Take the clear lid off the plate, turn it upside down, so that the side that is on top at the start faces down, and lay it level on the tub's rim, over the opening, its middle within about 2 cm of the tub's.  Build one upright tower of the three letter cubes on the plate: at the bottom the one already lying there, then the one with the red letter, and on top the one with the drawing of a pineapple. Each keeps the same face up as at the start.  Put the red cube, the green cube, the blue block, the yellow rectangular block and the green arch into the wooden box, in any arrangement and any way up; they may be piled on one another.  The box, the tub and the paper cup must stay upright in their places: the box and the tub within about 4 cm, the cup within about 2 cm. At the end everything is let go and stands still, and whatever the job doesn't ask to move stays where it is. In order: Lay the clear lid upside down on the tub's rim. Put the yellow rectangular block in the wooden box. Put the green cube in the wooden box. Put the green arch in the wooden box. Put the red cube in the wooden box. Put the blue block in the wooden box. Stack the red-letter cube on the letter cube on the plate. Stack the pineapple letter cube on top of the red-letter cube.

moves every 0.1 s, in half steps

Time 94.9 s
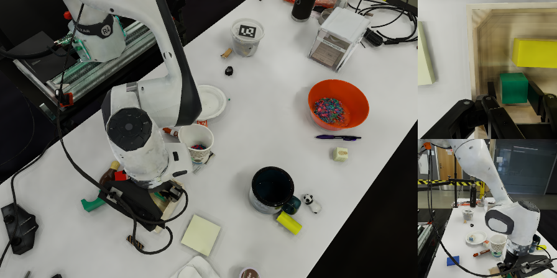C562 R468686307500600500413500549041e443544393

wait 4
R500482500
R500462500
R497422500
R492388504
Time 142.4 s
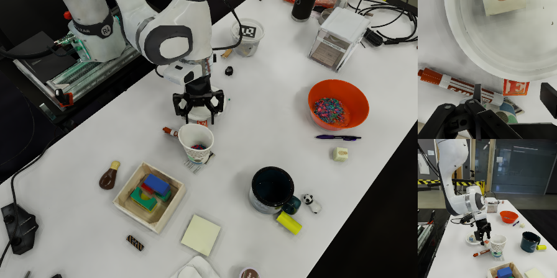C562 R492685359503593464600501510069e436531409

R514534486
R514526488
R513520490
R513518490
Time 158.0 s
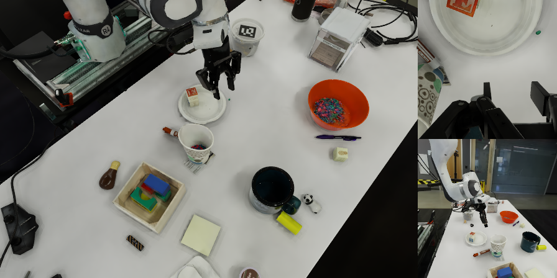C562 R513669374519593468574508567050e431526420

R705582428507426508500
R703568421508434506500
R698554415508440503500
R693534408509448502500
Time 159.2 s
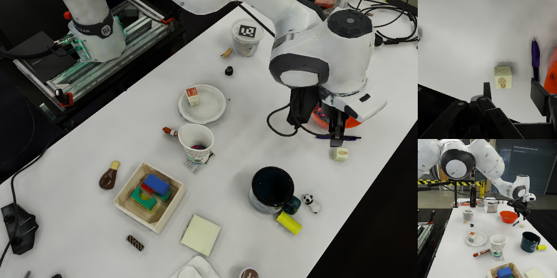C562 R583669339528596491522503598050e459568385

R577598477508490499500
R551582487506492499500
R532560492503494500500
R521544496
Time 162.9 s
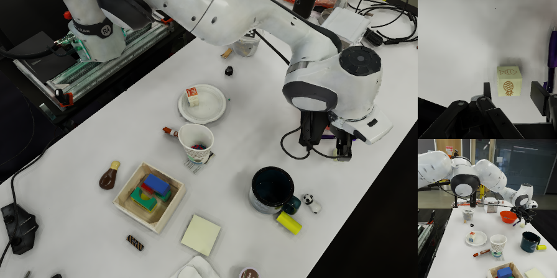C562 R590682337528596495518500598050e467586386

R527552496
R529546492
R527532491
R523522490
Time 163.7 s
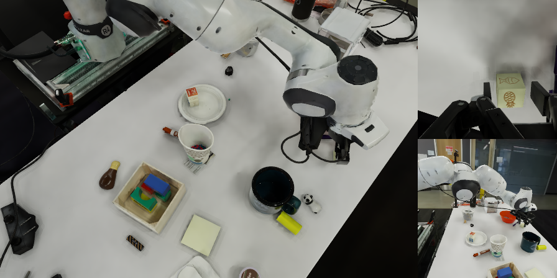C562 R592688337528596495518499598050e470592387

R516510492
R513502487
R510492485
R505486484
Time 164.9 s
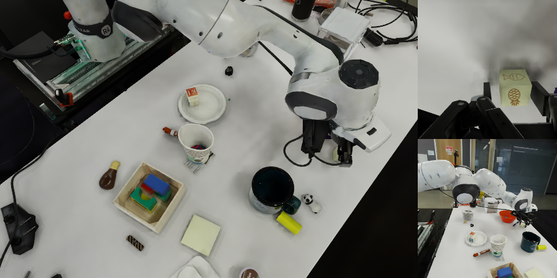C562 R594689336529596495518500598050e471596388

R498498503
R499498502
R499498502
R497498500
R497498500
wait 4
R497498500499500502460
R497498500499500502460
R496498502499500502460
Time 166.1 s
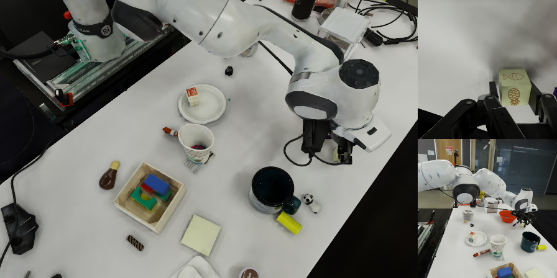C562 R594689336529596495518500598034e471596388

R499500502500500500464
R497500500500500500471
R498500499500500500471
R497500498500500500471
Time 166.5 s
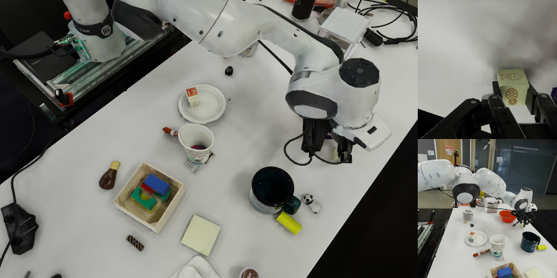C562 R594689336529596495518500598030e471595388

hold
hold
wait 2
R503490500
R503482500
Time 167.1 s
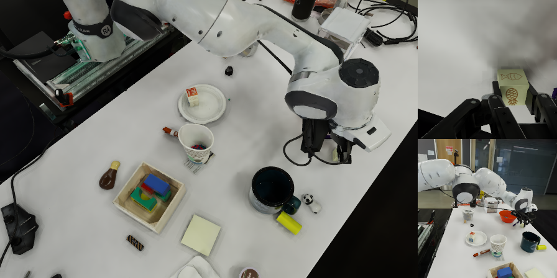C562 R593689336529596495518500598030e471594387

R502444501
R500410503
R481382511502512501490
R464368517500522503490
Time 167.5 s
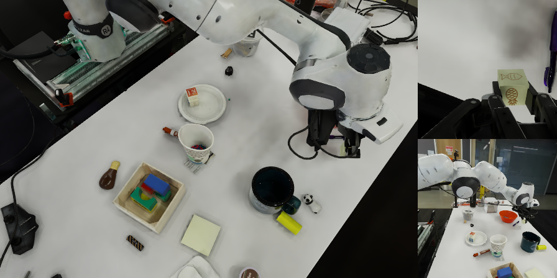C562 R594676335530595494520500598030e469586388

R428388532502542504490
R398414544502558504490
R376450553502572504490
R363476557500580503490
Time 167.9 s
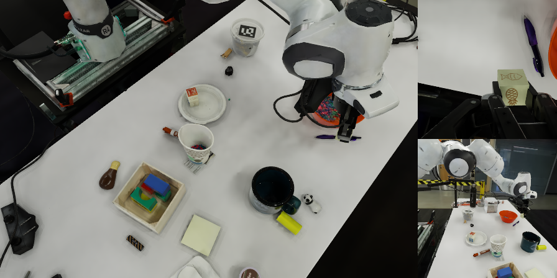C562 R584663339526596487546500589030e462565391

R357494565499582502490
R362496567498584499490
R373490570497584498490e454390584
R382484572495582496490
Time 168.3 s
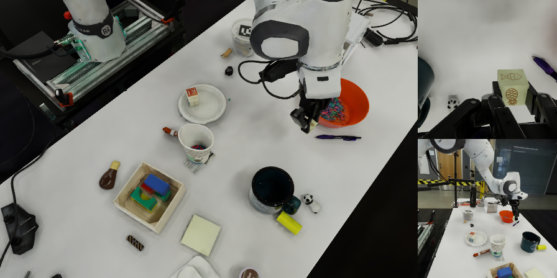C562 R562665347515597480580501560030e455548400

R388480570494580495490
R394480566492578494490
R399482566492578494490
R402482565492578494490
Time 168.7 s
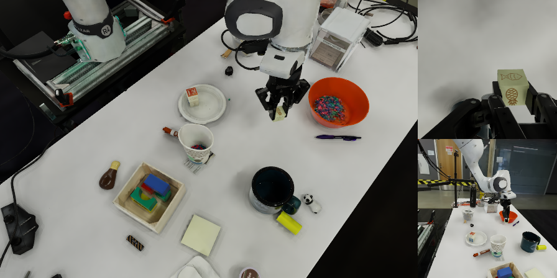C562 R543664355504597475598502521030e449537410

R405484565491576495490
R405484562492576497490
R405482562491576498490
R406480561493576499490
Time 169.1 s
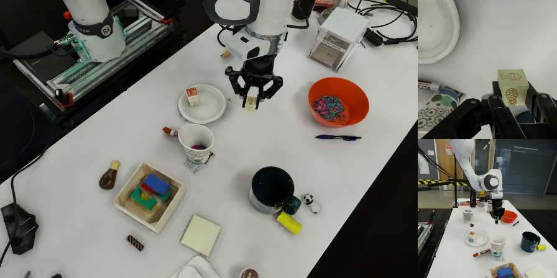C562 R524664363493596475598502478030e442531418

R407480559493576499490
R410482562494576498490
R412482563494576498490
R413482564495578496490
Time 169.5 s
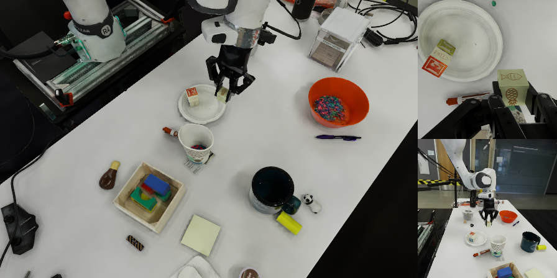C562 R506664371481596479580503440030e434526424

R417482562495576496490
R423482559495572496490
R433480552495564496490
R444480548495558496490
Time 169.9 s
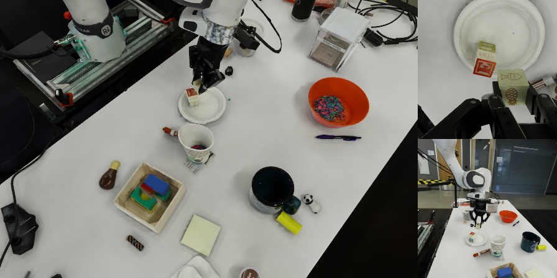C562 R489664379473595487552503414030e427523428

R463482537495546496490
R480484528495536496490
R499494517495522496490
R511504509495514496490
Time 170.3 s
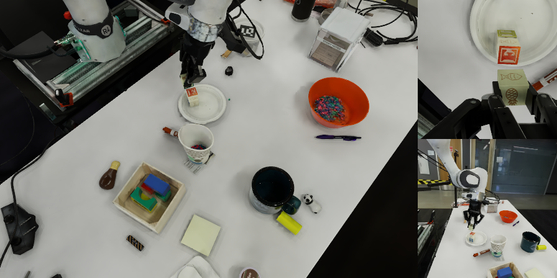C562 R481664384471595492534502406030e422522431

R524516501495506496490
R532524498497502495490
R542526492497498495490
R544528489497498495490
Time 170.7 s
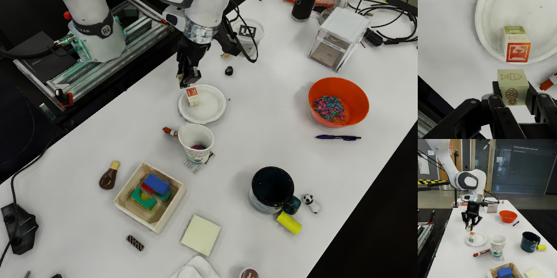C562 R478667385470595493531503405030e422522431

R547522486495496493490
R548516485495496493490
R548510485495494493490
R546506483495494493490
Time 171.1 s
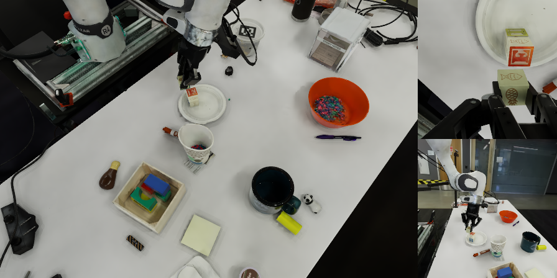C562 R478669386470595493530503405030e423522430

R546504483495494493490
R546504483495494493490
R541502484495494496490
R533502488
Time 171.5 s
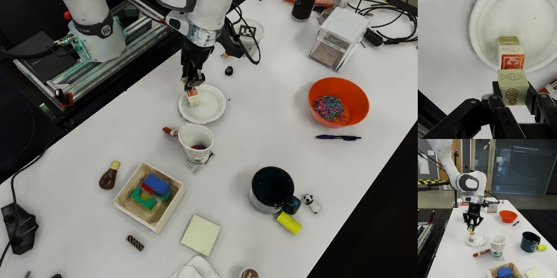C562 R482669384473596492532501405030e425523429

R522502495
R513502500
R504500501
hold
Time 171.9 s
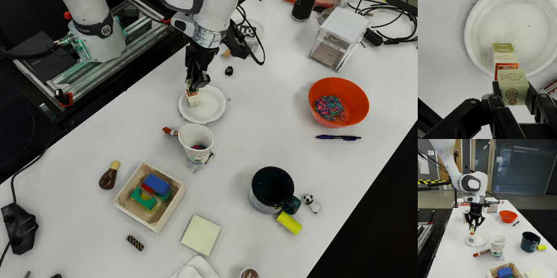C562 R485670383473596491533500406030e427523428

R496496502
R496496502
R496496502
R496496502
R496496502
R496496502
R496496502
R496496502
R496496502
R496496502
R496496502
R496498502
R496498502
R496500502
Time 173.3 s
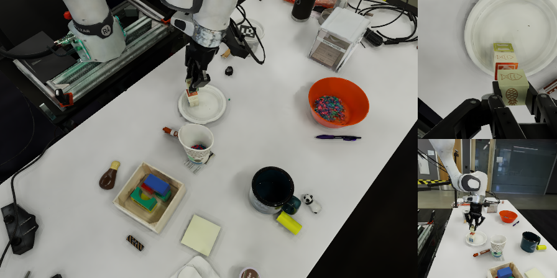C562 R485669384473596490533500406030e426523428

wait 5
R500504500
R500508500
R500516500
R500524500
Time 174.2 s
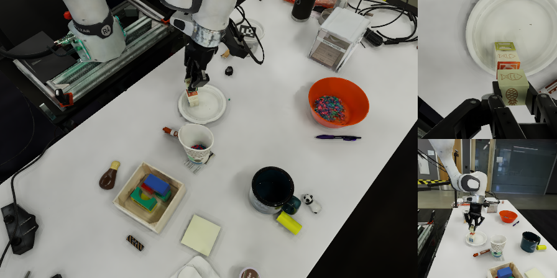C562 R484670384473596490533500406030e426523428

R503524500
R506524499
R508522499
R510520497
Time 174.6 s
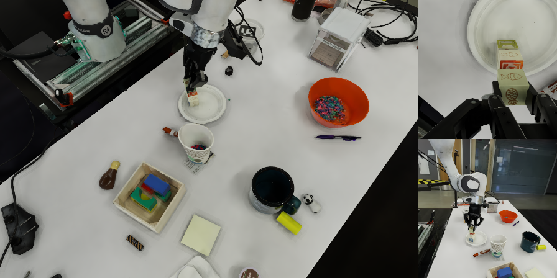C562 R483671384472595490533500405030e427523428

R511518496
R511518496
R511518496
R511516496
R508512496
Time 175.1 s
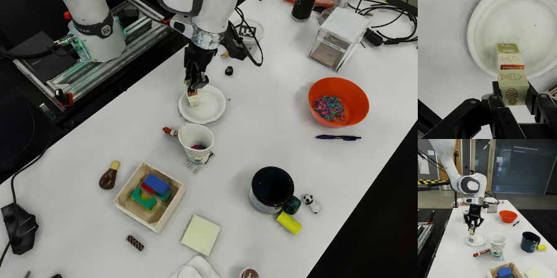C562 R484672385472596490533500406030e428524427

R507506495
R505502494
R505498494
R504496495
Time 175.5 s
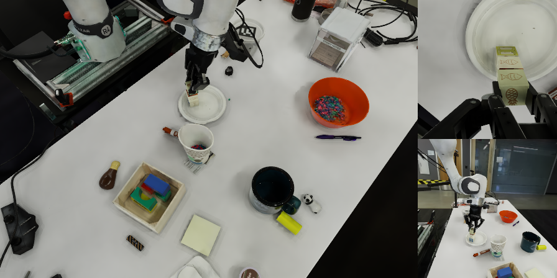C562 R484673384473596491533500406030e429524427

hold
hold
hold
hold
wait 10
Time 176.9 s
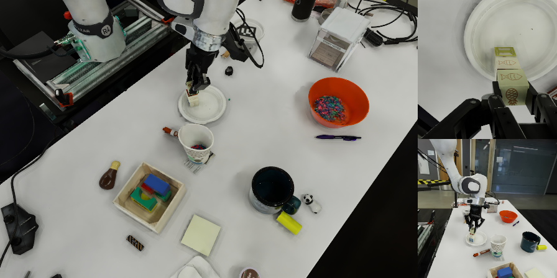C562 R485673384473596490533500406030e429524427

R497500500502500501527
R497500500500500500527
R497500500500500500527
R500500500500500500518
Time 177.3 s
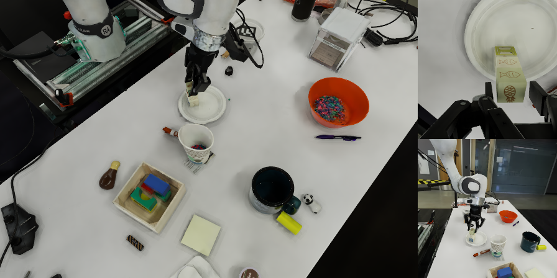C562 R484673384473596490533500406051e429524427

R500500500500500500510
R500500500
R500500500
hold
R500500500
R500500500
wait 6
R502488501
R505478504
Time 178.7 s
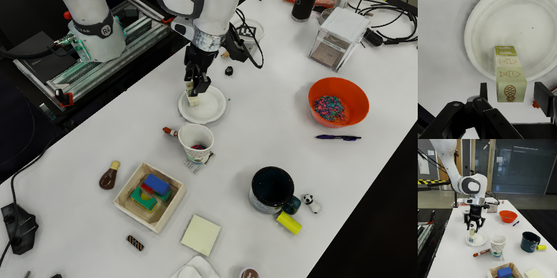C562 R484673384473596491533500405057e429524427

R515446507
R525418510
R536406516
R541406522
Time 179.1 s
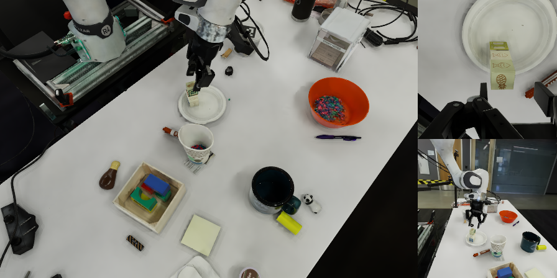C562 R487664383471595489532498405057e426523430

R559422532
R576438540
R591452547507500498500
R600460548506500499500
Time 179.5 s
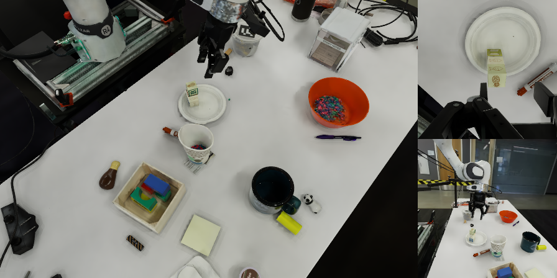C562 R497654386473595488534497406057e424522432

R589472542507502501500
R575484537507504501500
R552496528507506501500
R534502522507506501500
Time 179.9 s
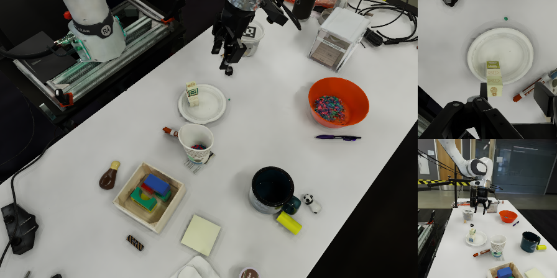C562 R505650389473595488535498406057e427523432

R522506520506506499500
R517506521506506499500
R514504521506506499500
R514502521506506499500
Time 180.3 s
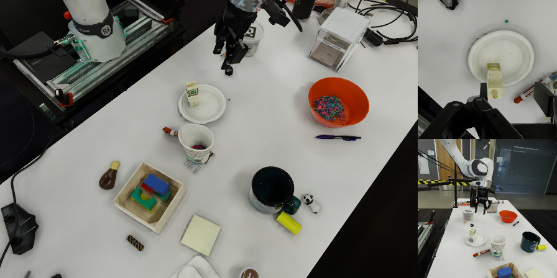C562 R506650390473596489534499406057e428523431

R512502517
R510502510
R505502504
hold
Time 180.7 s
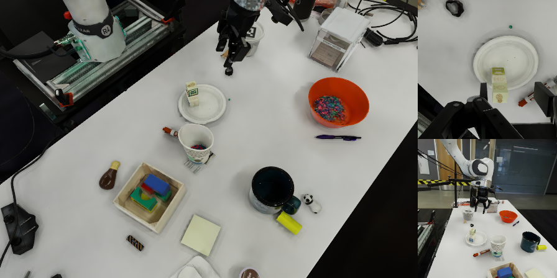C562 R508651392473596491532500405057e429523431

hold
R498500496
hold
hold
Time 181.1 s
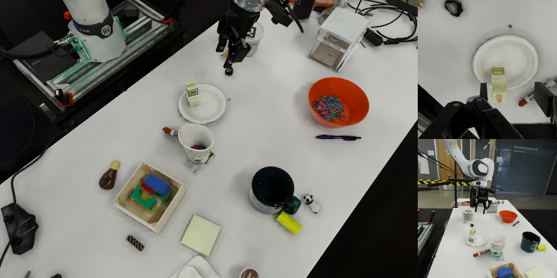C562 R508651391472596491532500405057e430524431

hold
hold
hold
hold
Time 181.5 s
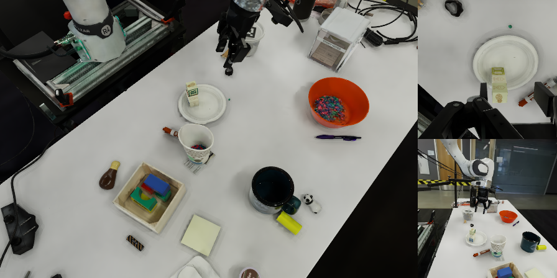C562 R508651391472596491532500405057e430524431

hold
hold
hold
hold
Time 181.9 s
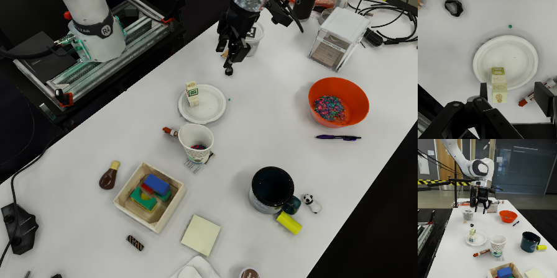C562 R508651391472596491532500405057e430524431

hold
hold
hold
hold
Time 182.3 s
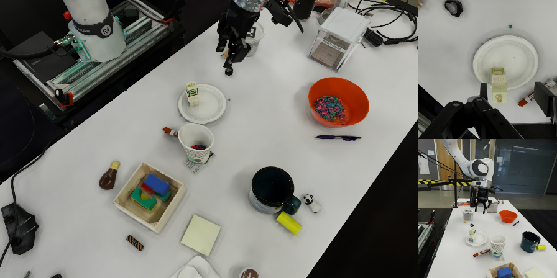C562 R508651391472596491532500405057e430524431

done
